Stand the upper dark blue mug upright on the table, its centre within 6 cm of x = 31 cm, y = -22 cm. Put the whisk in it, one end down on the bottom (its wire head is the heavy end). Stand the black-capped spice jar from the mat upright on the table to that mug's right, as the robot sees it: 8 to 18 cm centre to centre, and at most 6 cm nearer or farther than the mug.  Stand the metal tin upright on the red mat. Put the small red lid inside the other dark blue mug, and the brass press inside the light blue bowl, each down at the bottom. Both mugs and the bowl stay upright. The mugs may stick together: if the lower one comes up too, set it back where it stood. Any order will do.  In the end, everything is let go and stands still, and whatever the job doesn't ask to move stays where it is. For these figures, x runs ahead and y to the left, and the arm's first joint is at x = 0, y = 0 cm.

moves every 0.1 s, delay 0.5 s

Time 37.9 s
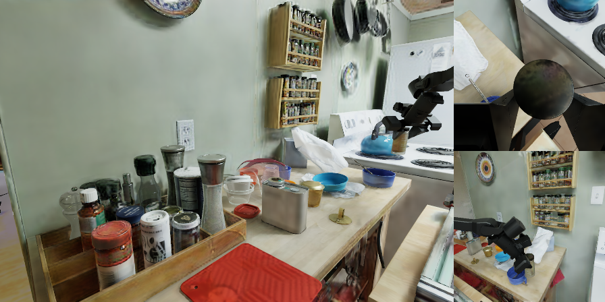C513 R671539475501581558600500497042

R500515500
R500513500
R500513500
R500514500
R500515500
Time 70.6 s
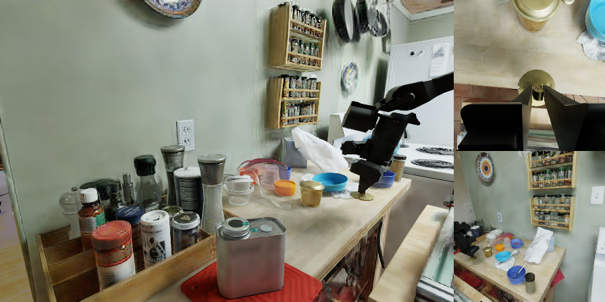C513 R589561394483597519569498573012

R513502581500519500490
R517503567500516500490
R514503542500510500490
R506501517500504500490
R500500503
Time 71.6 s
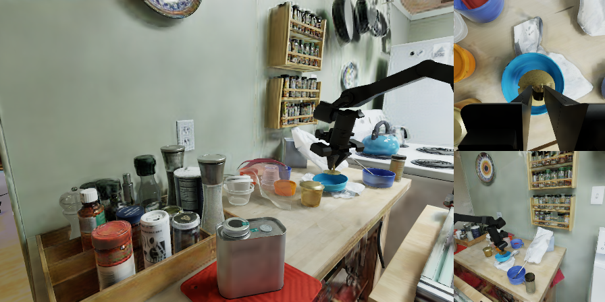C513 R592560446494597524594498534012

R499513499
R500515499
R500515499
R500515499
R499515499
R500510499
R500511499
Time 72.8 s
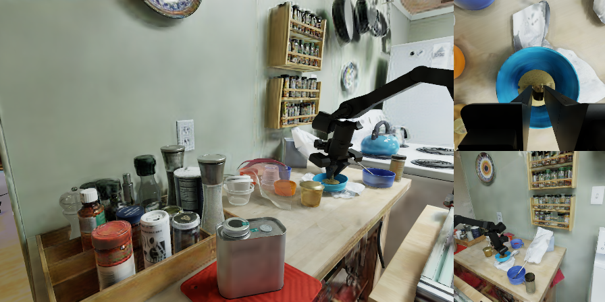C513 R591569445493597524594498534012

R501501499500500500516
R501501499500500500515
R500499500
hold
hold
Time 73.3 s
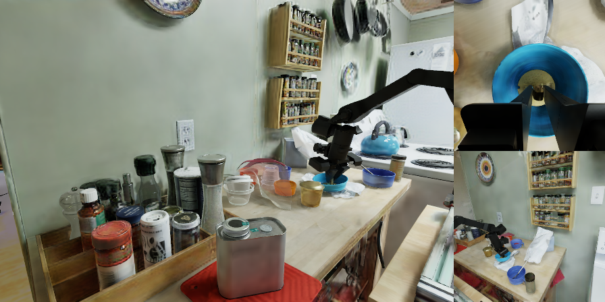C513 R591572445493597524594498534013

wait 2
R500490500
R500481500
R503468496500500500511
R506460492500500500511
R511456485500500500526
R515457480500500500521
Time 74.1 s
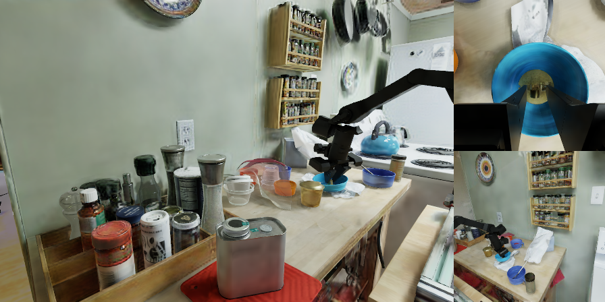C513 R591572445493597524594498534026

R516460479500500500530
R515463481500500500516
R511473485500500500517
R508480489500500500506
R504490495500500500505
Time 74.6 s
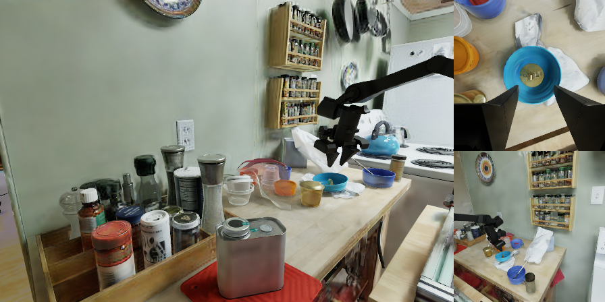C513 R594554441493597524594498534055

R501497499
hold
hold
hold
hold
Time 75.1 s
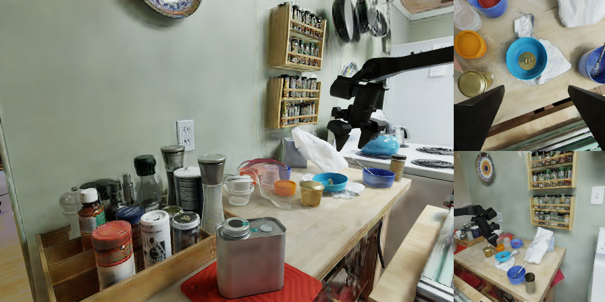C513 R600540433493597524594498534087

hold
hold
hold
hold
hold
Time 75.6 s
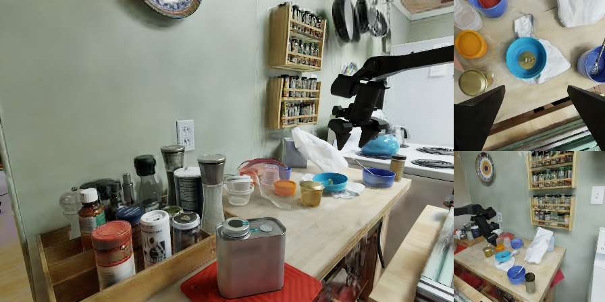C513 R600539433493597524594498534086

hold
hold
hold
hold
hold
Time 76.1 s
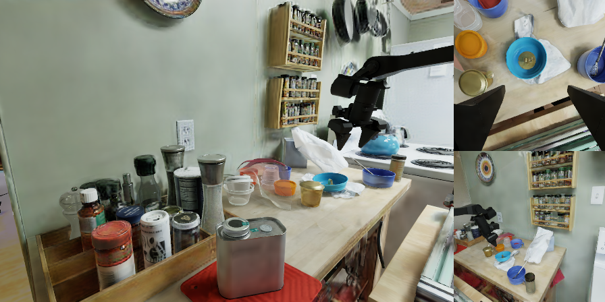C513 R600539433493597524594498534086

done
